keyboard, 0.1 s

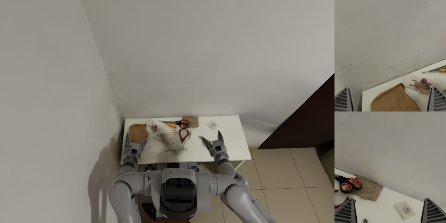R 303 1148 571, -9 41 91, 93 -30 23, 104. L -188 1147 555, 5 38 92, 94 28 -17, 119. Camera 1340, 1 83 55, 100 -1 0

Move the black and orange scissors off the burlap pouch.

R> a14 f11 w17 k2 q5 x20 L> x1
